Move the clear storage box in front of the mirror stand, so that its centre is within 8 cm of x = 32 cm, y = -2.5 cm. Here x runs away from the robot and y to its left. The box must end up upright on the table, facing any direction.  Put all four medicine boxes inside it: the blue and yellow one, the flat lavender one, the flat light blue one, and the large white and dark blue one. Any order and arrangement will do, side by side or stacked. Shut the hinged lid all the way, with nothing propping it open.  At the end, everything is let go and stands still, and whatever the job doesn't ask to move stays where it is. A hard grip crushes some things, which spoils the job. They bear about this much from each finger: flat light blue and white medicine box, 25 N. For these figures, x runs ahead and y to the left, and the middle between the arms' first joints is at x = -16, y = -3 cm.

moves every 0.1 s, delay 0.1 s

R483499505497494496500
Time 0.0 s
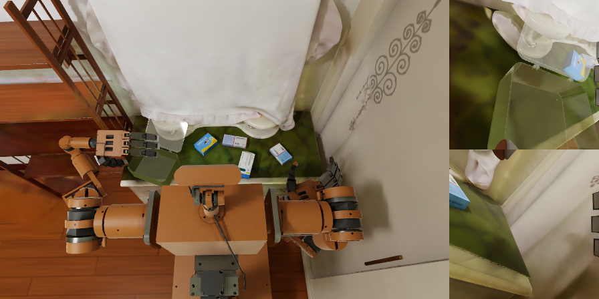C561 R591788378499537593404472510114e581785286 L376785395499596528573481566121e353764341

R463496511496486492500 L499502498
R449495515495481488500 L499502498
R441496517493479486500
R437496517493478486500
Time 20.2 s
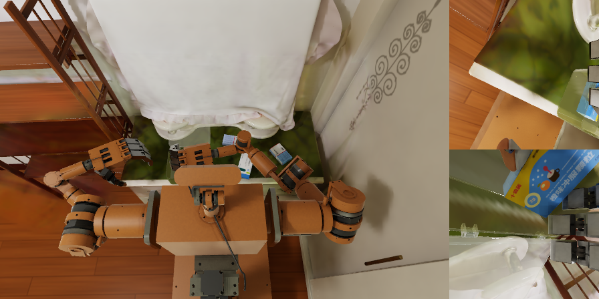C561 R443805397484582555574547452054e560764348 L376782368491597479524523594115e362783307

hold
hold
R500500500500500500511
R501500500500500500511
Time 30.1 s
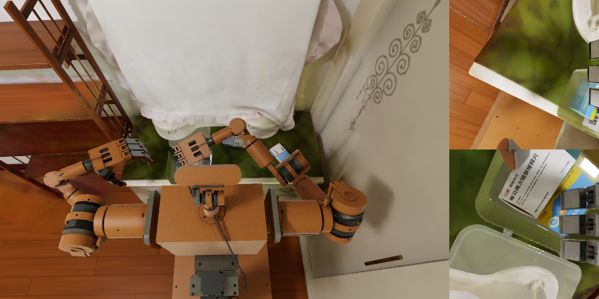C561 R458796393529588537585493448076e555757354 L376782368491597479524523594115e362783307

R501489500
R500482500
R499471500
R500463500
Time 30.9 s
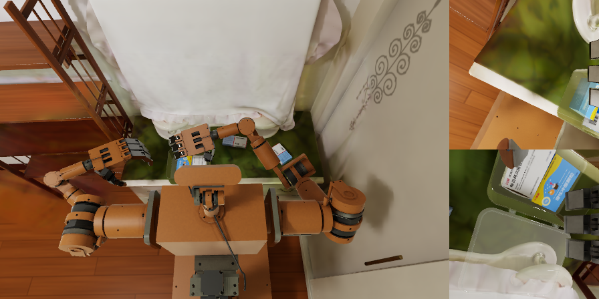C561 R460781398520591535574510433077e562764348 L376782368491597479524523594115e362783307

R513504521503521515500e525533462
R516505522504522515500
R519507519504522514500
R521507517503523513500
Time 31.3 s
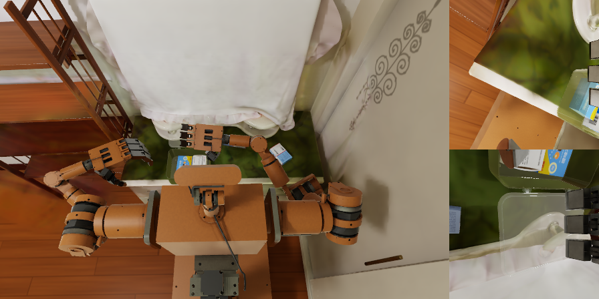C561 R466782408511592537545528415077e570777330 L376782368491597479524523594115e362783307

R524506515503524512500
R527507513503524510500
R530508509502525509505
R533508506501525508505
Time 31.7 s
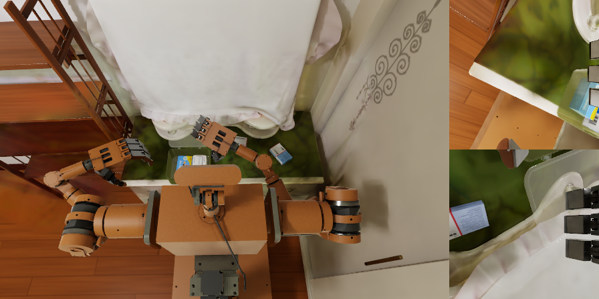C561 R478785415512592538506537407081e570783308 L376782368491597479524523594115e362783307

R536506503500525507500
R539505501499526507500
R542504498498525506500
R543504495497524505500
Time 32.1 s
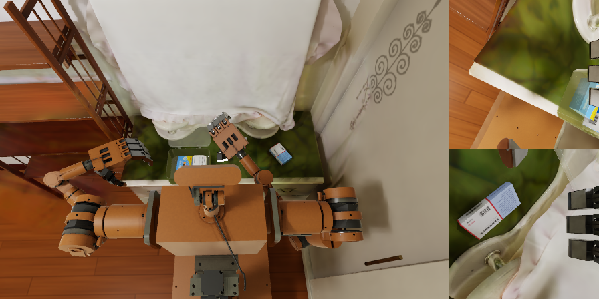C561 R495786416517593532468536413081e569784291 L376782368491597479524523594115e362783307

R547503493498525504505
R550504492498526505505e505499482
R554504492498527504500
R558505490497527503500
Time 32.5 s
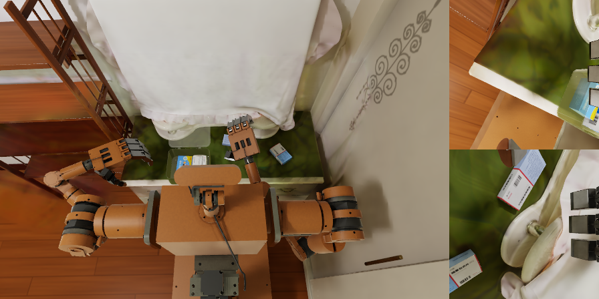C561 R517788414522595521434530431085e570783281 L376782368491597479524523594115e362783307

R554507489497524504500
R550508491497522504500e495497493
R550510493497522503500e494498499
R551513494497522504500
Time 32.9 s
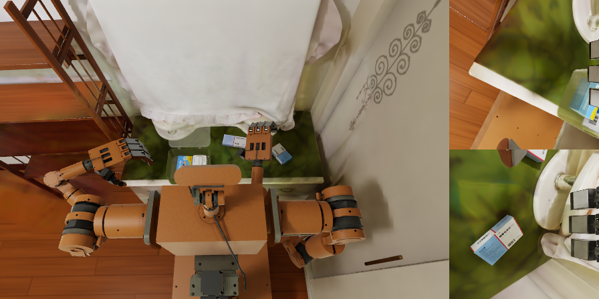C561 R539791410522597510413524457085e565781277 L376782368491597479524523594115e362783307

R551516495496524504500
R549518496495525505500
R540517498493525506500
R533516498492524506500e479497533
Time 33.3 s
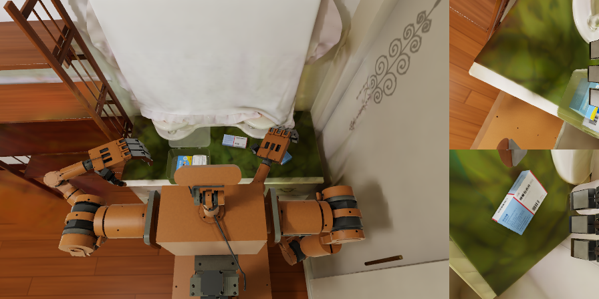C561 R560799408517598494402516490085e557780283 L376782368491597479524523594115e362783307

R522514498492521507500e486499536
R515512499493518506500
R507506500497510503500
Re501501507
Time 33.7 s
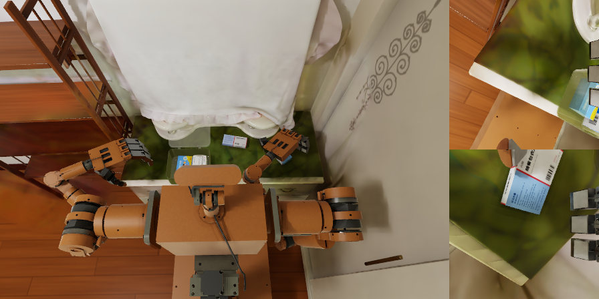C561 R567804408507598482401509513085e551779293 L376782368491597479524523594115e362783307

hold
hold
hold
hold
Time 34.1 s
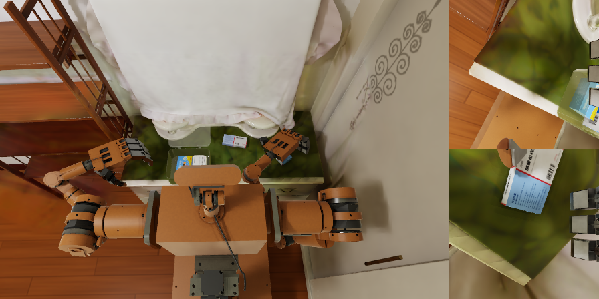C561 R567804407506598482401509514085e551779295 L376782368491597479524523594115e362783307

R499507498499501501500
R498515496
R498517497e516507506
R500517499e520508510
R502513500500501500494
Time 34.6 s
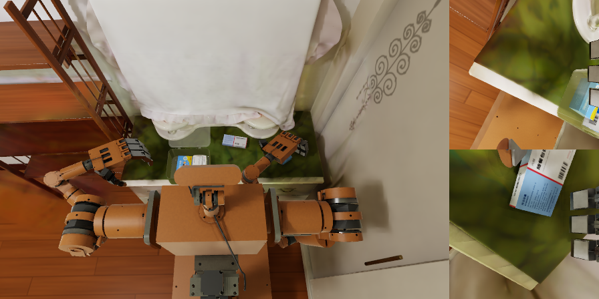C561 R567810406505598481401508514084e554780296 L376782368491597479524523594115e362783307

R501509500500501500494
R502505501500500500487e512504507
R502502502500500500485e515505508
R501501502500500500489
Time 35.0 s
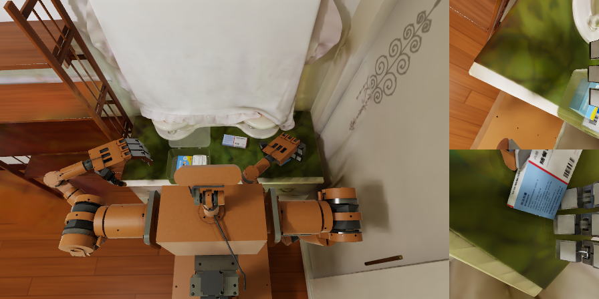C561 R567814407505598481401508515063e558782298 L376782368491597479524523594115e362783307

R502501501500500500487
hold
Re506502502
R501491499e507502503
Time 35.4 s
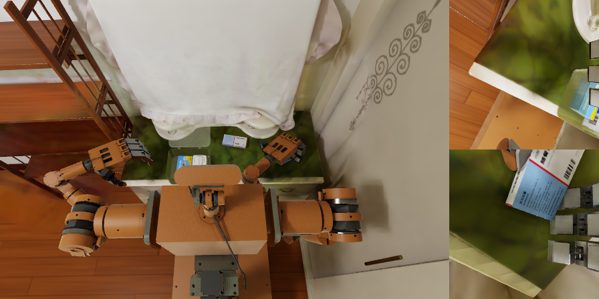C561 R567814407505598481401508515050e560782300 L376782368491597479524523594115e362783307

R501482499
R500475497
R499471495
R499483498e504501502
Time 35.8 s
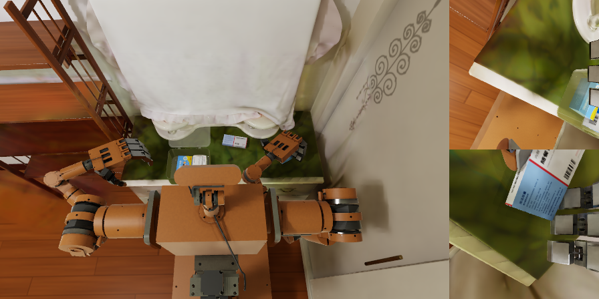C561 R568804406506598480402509515050e560782300 L376782368491597479524523594115e362783307

R499496500e507502504
hold
hold
hold
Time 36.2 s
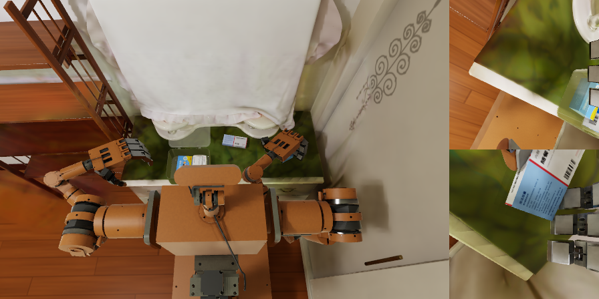C561 R568802406505598481401508515050e562783300 L376782368491597479524523594115e362783307

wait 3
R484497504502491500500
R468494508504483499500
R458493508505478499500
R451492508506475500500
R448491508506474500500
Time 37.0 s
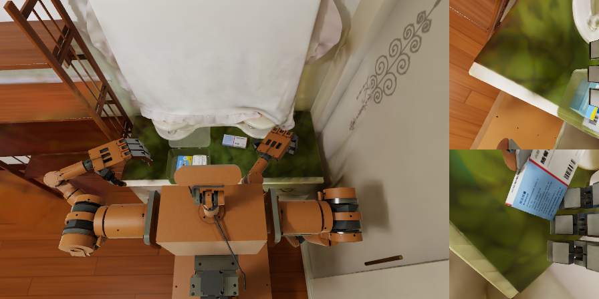C561 R551799409510599491402509485050e568784296 L376782368491597479524523594115e362783307

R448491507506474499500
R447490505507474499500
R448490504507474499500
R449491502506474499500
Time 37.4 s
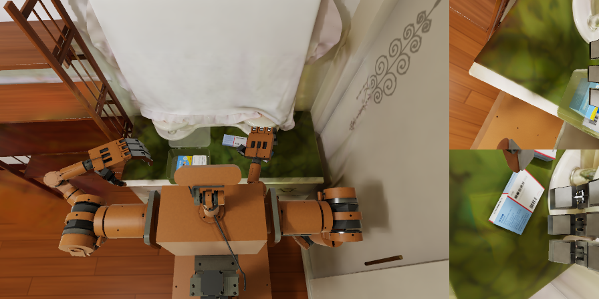C561 R528795411511599505415512449049e578786295 L376782368491597479524523594115e362783307

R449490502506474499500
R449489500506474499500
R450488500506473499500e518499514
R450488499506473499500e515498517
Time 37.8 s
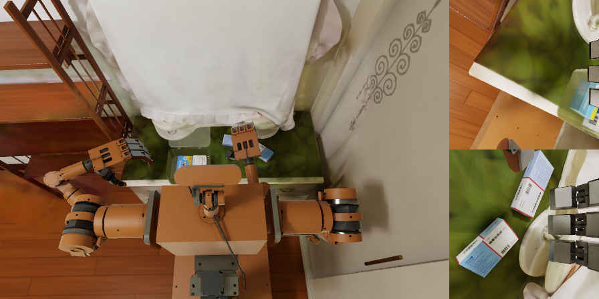C561 R504790411507598518442519421049e588786302 L376782368491597479524523594115e362783307

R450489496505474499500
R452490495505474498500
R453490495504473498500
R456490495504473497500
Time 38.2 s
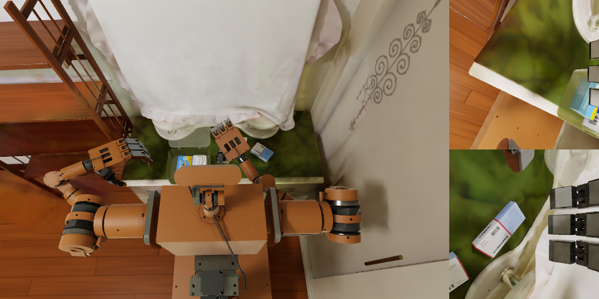C561 R483785409499596526477526406049e593783315 L376782368491597479524523594115e362783307

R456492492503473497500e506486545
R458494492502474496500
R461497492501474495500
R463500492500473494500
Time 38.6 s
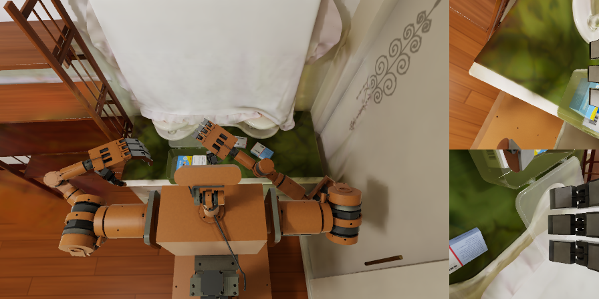C561 R466783406494596528516528405049e594776335 L376782368491597479524523594115e362783307

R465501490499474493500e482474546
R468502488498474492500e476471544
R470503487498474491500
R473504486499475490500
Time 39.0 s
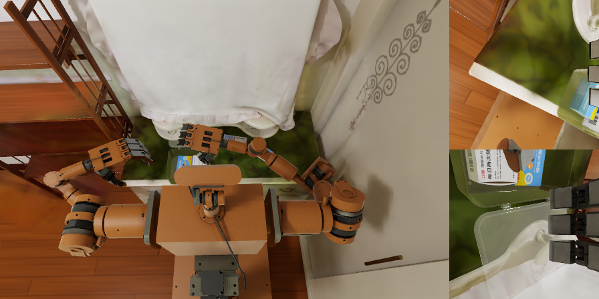C561 R452785401495597522554521419049e583765352 L376782368491597479524523594115e362783307

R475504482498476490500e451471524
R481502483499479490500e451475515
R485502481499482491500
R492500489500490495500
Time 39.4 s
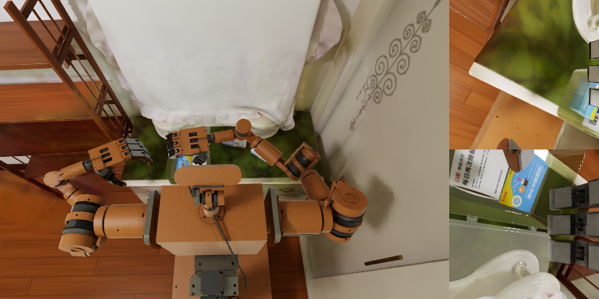C561 R444787393503598519580509440049e567755360 L376782368491597479524523594115e362783307

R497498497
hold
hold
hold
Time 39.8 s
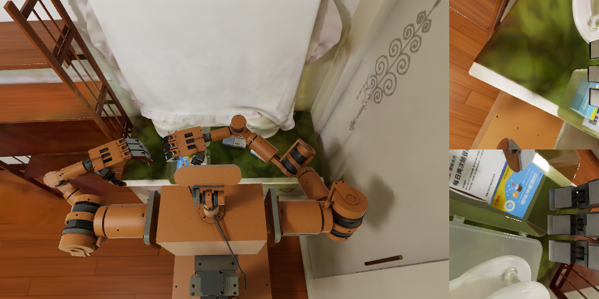C561 R442786392504598520581509442049e564753361 L376782368491597479524523594115e362783307

R504500507499506504500
R508499514498512507500
R513499518497517509505
R518498523497521511505e526538467
R520498520497523511506e524540459
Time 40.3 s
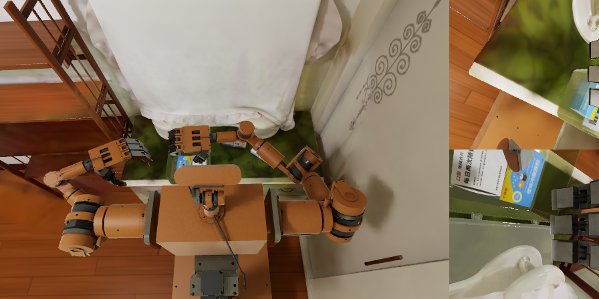C561 R447785399495599516564516424053e573763353 L376782368491597479524523594115e362783307

R523501519497524510507
R524501515497524509507
R526501514496524508508
R528500513496524508507
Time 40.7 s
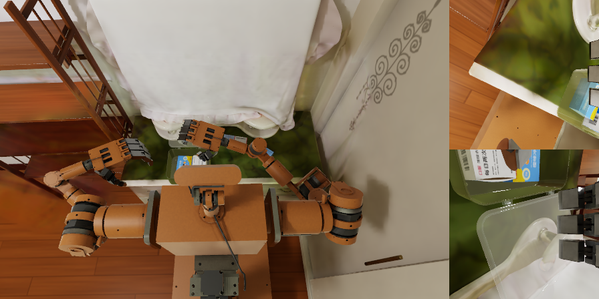C561 R457785407487598515531518407064e580776335 L376782368491597479524523594115e362783307

R529500512496524507508
R530500509495524507506
R531499508495524506508
R531501507493524505507
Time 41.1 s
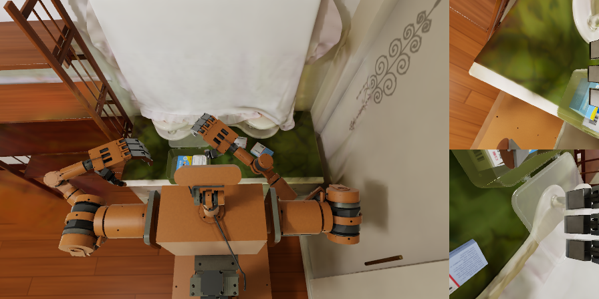C561 R471785412484598515493514401076e581783316 L376782368491597479524523594115e362783307

R531502506493524505508
R531506506492524504500e479504463
R530511505490523503505e479500471
R527517506488522502500
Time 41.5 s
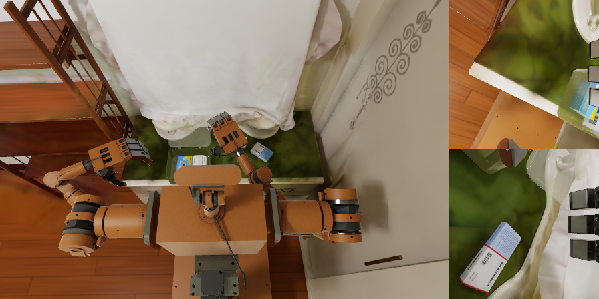C561 R484787415483598509458501409086e573785302 L376782368491597479524523594115e362783307

R522522505486522502500
R517526503485520501500
R515528502485519500500
R510524501487516500500
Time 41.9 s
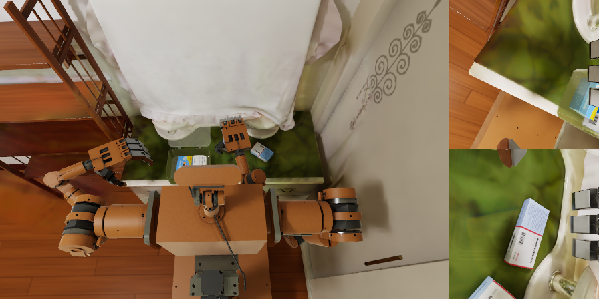C561 R492797417483598494433483428087e562783296 L376782368491597479524523594115e362783307

R506520500489513500500e484495511
R502510500494507501500e497499512
hold
hold
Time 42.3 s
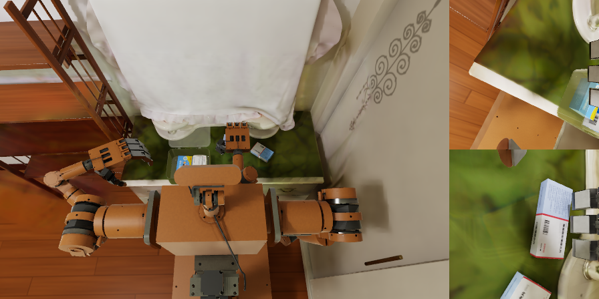C561 R495803418482597485424477439087e556781298 L376782368491597479524523594115e362783307

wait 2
R498505498500499500500
R496509496
R498511498
R500513500e513504511
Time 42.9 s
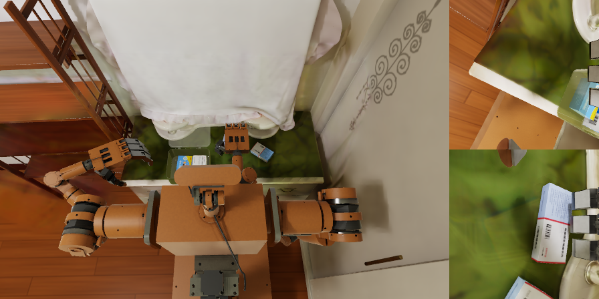C561 R493805417481597486425476438087e557781298 L376782368491597479524523594115e362783307

R501513500e515505513
R502512501
R501507496
R501501491
